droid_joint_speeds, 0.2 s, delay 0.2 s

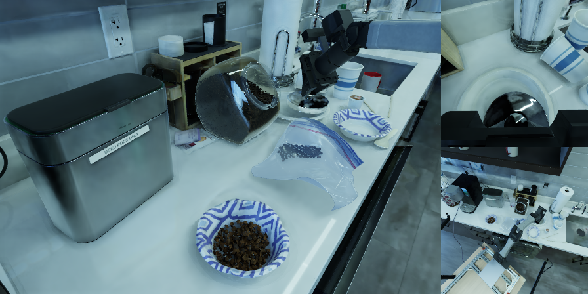R joints -5 135 126 -35 -1 0, 602 -55 71, 73 -6 -68, -8 -100 0, 37. Camera 13 565 395, 74 -39 -54, -46 -89 0

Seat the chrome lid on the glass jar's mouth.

[0.04, -0.62, -0.80, 0.40, -0.11, -0.05, 1.00]
